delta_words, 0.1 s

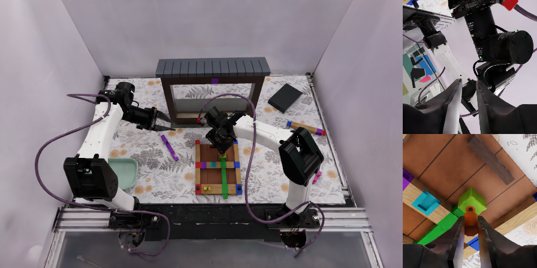R 65 881 447, -20 96 19, 71 1 70, 15. L -120 684 445, 78 62 7, 29 -46 84, 18. Camera 949, -2 86 51, 100 2 0

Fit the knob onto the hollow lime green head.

R down 8 away 5 tipright 1 close 15 L right 0 tipaway 0 open 1
